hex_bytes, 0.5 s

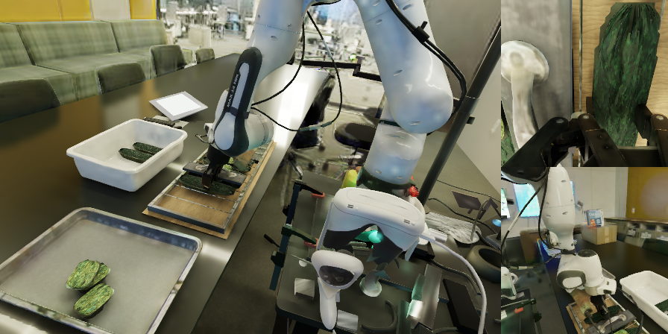R -75 545 788, -20 98 6, -28 0 -96, 41. Camera 586, 6 50 86, 99 -12 0

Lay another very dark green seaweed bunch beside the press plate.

7FF805803800800800FC4
